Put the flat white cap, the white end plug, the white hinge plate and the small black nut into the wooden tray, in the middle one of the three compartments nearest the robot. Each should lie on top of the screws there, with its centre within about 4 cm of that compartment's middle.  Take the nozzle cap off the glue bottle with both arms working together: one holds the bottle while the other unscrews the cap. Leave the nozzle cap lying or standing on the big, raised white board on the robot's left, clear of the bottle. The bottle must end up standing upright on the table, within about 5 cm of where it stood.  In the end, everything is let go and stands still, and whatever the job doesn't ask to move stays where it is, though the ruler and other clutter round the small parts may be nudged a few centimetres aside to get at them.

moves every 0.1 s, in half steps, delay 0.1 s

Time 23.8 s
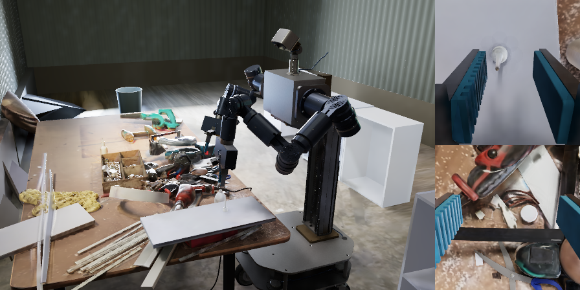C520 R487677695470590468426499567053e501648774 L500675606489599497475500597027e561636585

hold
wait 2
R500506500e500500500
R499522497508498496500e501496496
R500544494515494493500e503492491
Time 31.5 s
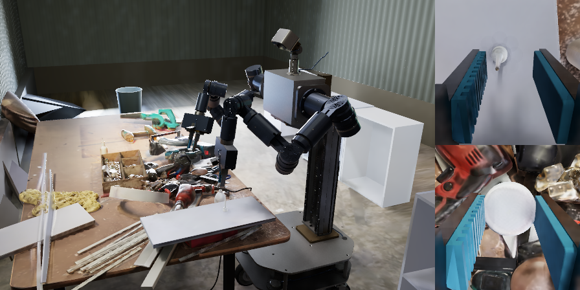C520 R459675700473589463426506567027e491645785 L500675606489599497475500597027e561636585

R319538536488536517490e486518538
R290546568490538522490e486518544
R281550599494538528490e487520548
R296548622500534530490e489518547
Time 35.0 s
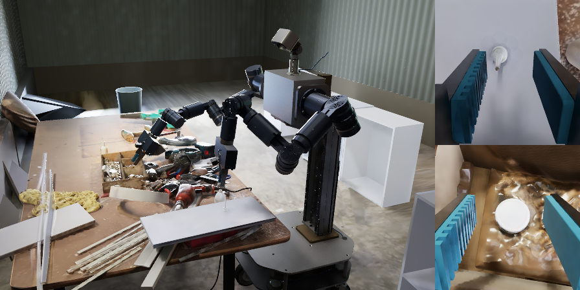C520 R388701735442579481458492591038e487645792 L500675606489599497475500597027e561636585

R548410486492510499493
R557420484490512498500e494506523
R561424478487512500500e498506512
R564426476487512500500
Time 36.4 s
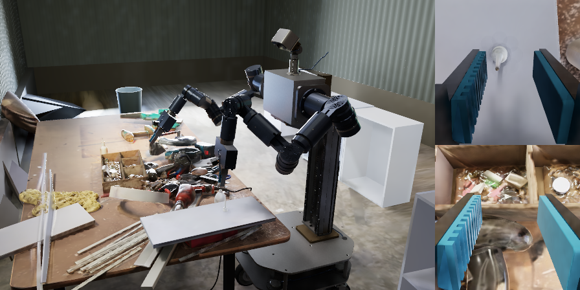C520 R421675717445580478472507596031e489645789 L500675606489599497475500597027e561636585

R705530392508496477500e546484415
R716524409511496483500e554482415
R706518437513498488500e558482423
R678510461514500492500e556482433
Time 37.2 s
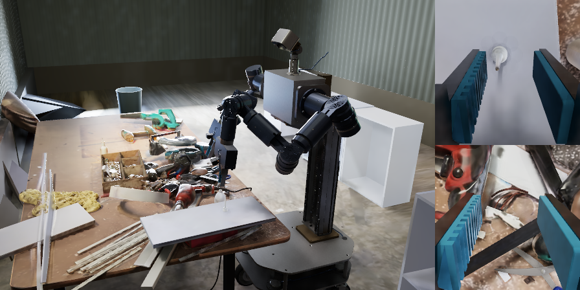C520 R486680695458590488472499596031e506640765 L500675606489599497475500597027e561636585

hold
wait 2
R500500500499502497500e500500500
R500506500497508497500e500500500
R498512499495514496500e500500500
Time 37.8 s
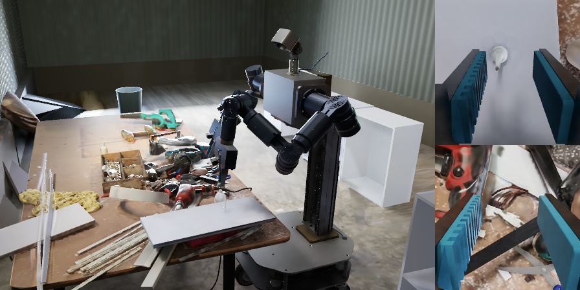C520 R486681695458590489475500597031e506640765 L500675606489599497475500597027e561636585

R499516497493520491500e500500500
R499520497491526488500e500500500
R498524499490532488500e499500502
R498528499488538485500e497500501
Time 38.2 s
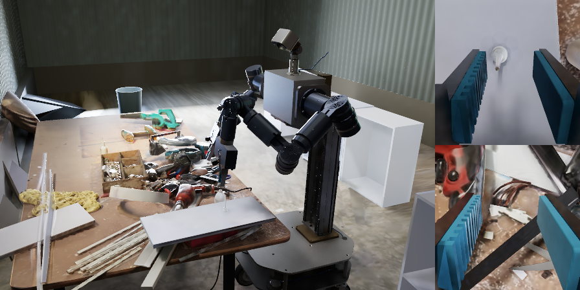C520 R485685694463592490495508600031e506640765 L500675606489599497475500597027e561636585

R498532499487542483500e497500501
R498532499487546483500e499502502
R499534497487550483500e500500500
R499534497487552483500e497500501
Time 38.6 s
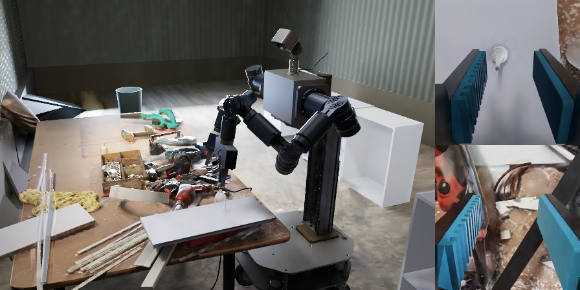C520 R484692694472596493532516593031e506640766 L500675606489599497475500597027e561636585

R498534499487554483500e497502503
R500534500488556481500e497502503
R498534499488558481500e499502502
R498532499489558483500e499502502
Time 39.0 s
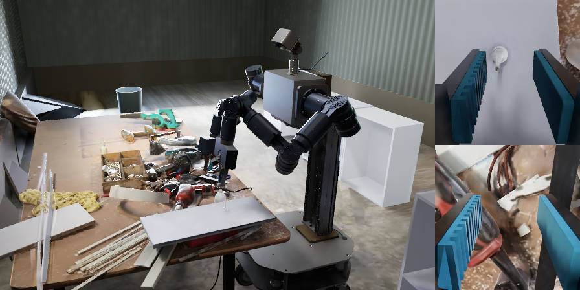C520 R484700694482598494571517568031e506640766 L500675606489599497475500597027e561636585

R498532499492556482500e497500501
R498530499492556482500e497500501
R498528499493554485500e499502504
R496524499495548485500e499502502
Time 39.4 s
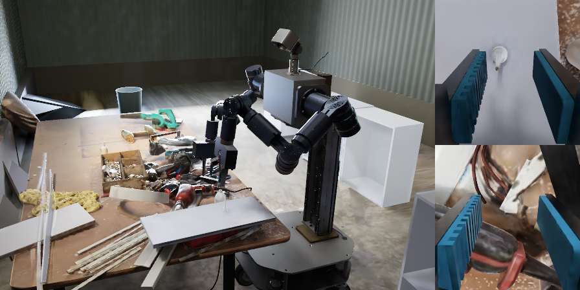C520 R484707694492599493595510530031e505640766 L500675606489599497475500597027e561636585

R496520499494544487500e499502502
R496520501495542490500e496504505
R498516499497534490500e497500501
R498512499497526490500e499500502
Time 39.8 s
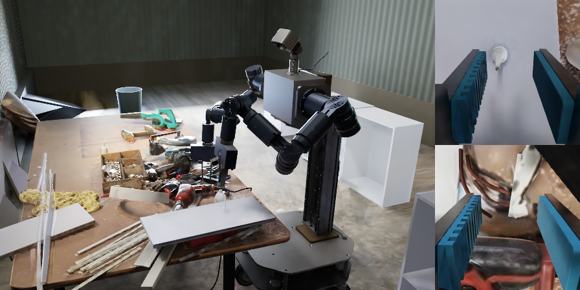C520 R483711694498600491600502499031e505640766 L500675606489599497475500597027e561636585

R498508499498520493500e499502502
R500506500499512497500e499502502
Re499502504
hold
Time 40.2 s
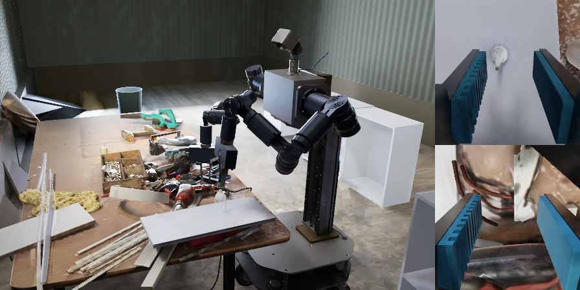C520 R482712694499600490599500490031e505640767 L500675606489599497475500597027e561636585

hold
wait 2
R499506502
R501514504
R502518505
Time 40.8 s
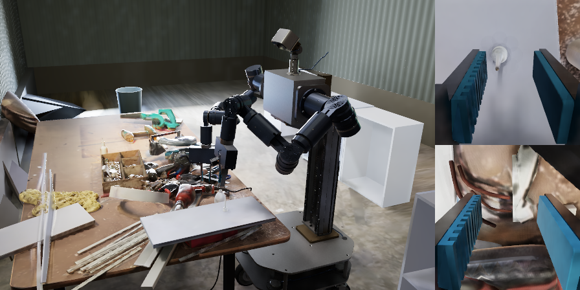C520 R483713694500600490599499489031e505641767 L500675606489599497475500597027e561636585

R502518505
R506514506
R510512508
R507514509
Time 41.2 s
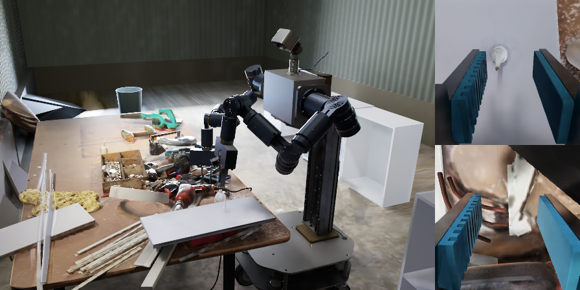C520 R484717695500599490599499489031e505644769 L500675606489599497475500597027e561636585

R507512509
R504508506
R503508503
R503508503
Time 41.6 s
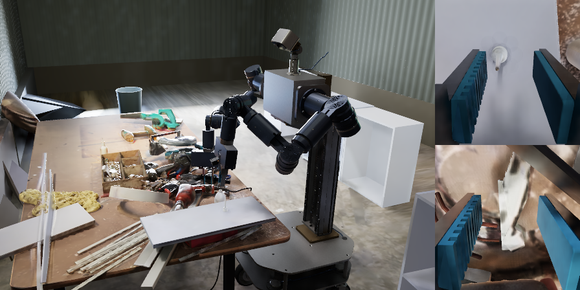C520 R485719697500600490599499489031e504647771 L500675606489599497475500597027e561636585

R501506503
R502506501
R500506500
R500506500
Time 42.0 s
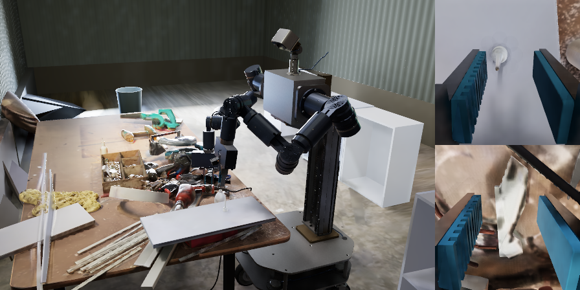C520 R485720697500600490599499489031e504648771 L500675606489599497475500597027e561636585

R502504501
R500504500
R500506500
R500506500
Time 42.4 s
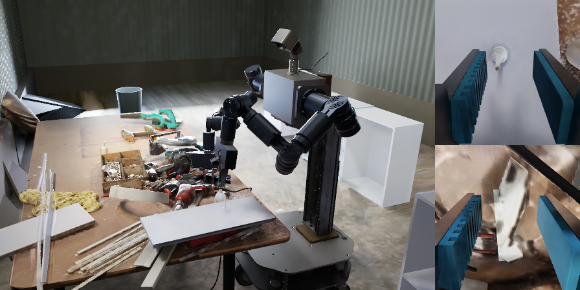C520 R486721697500600490599499489031e505648771 L500675606489599497475500597027e561636585

R500506500
R500504500
R500504500
hold
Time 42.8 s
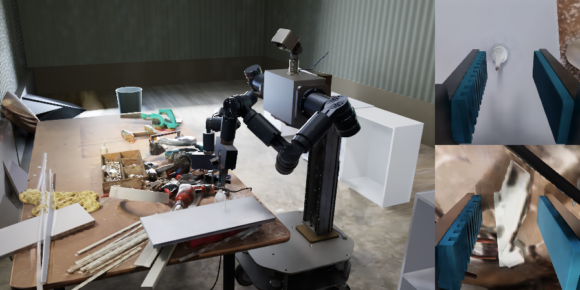C520 R485722697500600490599499489031e505648771 L500675606489599497475500597027e561636585

R500504500
R500504500
R500504500
hold
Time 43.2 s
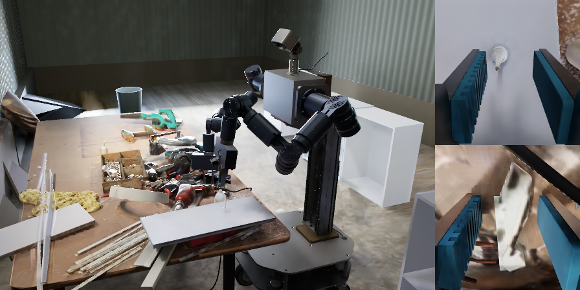C520 R485723697500600490599499489031e505649771 L500675606489599497475500597027e561636585

R500504500
R500504500
R500504500
R500504500
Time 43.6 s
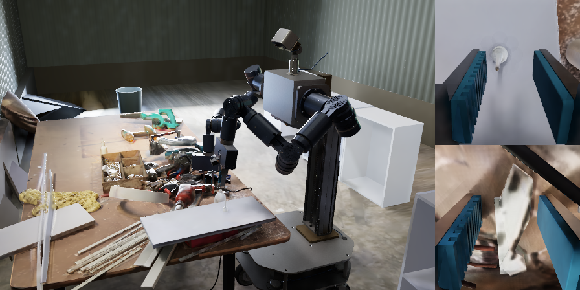C520 R485724697500600490599499489031e505649771 L500675606489599497475500597027e561636585

R500500500
hold
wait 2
R500502500500500500482
R500502500500500500482
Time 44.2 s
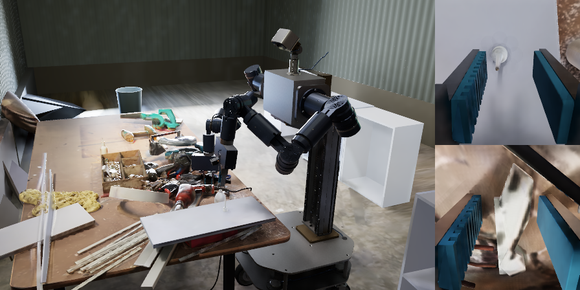C520 R486724697500600490599499489019e505649771 L500675606489599497475500597027e561636585

R499502502500500500495
R500498500500500500495
R500498500500500500495
R500500500500500500505
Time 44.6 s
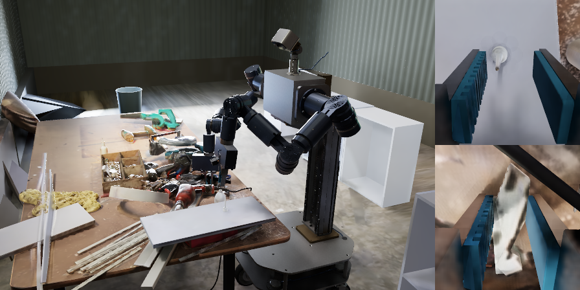C520 R486724697500599490599499489018e505649771 L500675606489599497475500597027e561636585

R496488501
R493474502
R485476499
R477484498
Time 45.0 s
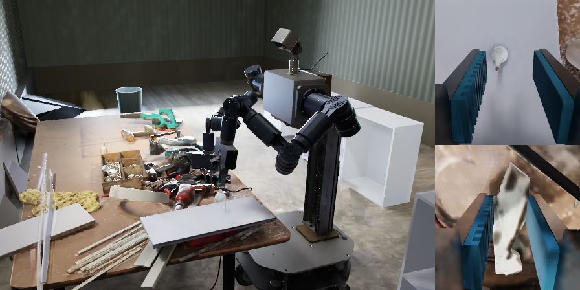C520 R484720698500600491599499489018e504647771 L500675606489599497475500597027e561636585

R484490498
R482482498
R475472497
R486436503
